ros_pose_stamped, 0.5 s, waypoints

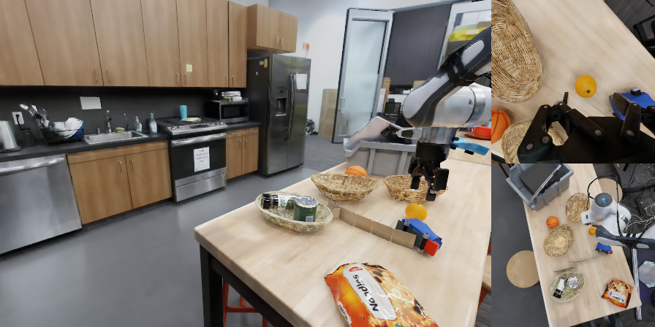R 399 -289 90, -4 -1 -100, -81 58 3, 84. Camera 66 493 403, 84 -44 -32, -46 -89 1
pose: {position: {x: 0.3993, y: -0.2888, z: 0.0900}, orientation: {x: 0.456, y: -0.890, z: -0.006, w: 0.019}}
gripper: {position: 0.0840}

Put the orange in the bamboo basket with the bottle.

pose: {position: {x: 0.4028, y: -0.2896, z: 0.0275}, orientation: {x: 0.461, y: -0.888, z: 0.000, w: 0.001}}
gripper: {position: 0.0835}
